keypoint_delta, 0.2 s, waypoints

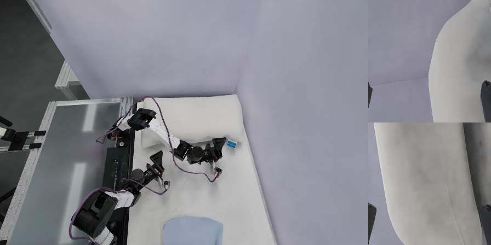R -136 959 373, 68 23 70, -18 97 -15, 84. L 188 899 424, 95 14 29, -14 99 -2, 85. Camera 1064, -1 85 53, 100 1 0

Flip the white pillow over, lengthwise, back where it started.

done
